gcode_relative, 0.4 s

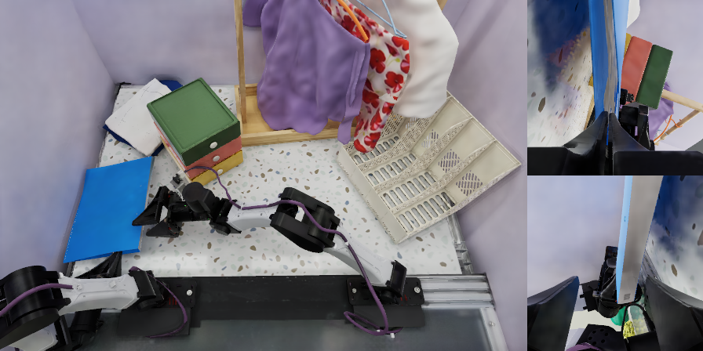R 166 346 98, 3 98 -20, -5 -20 -98, 73. L 92 417 73, 97 4 -23, 21 28 94, 3. Camera -157 31 973, 48 -1 -88, -1 -100 1

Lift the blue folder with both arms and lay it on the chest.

T1 G91 G1 X0.4 Y-3.8 Z-9.6 A-2.3 B0.3 C-0.8 S74.2
T2 G91 G1 X0.3 Y4.3 Z1.5 A-0.5 B0.5 C-0.5 S0.0
